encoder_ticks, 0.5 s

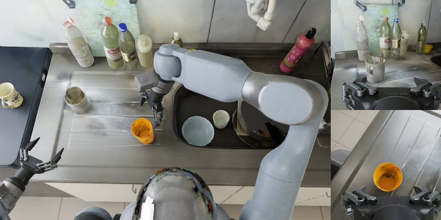R joints -108 -83 81 86 76 -13 -60, 403 108 319, -17 29 -94, 87 50 -1, 102. L joints 105 -67 -100 -117 -39 23 64, 302 457 295, 90 -35 -26, -36 -93 -1, 103. Camera -1 3 1209, 44 4 -90, 4 -100 -3
824,1106,2968,3029,2911,1896,1366,102,3243,1283,914,720,1602,2314,2781,103

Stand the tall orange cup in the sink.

821,1104,2972,3055,2911,1900,1401,103,3243,1283,914,720,1602,2314,2781,103
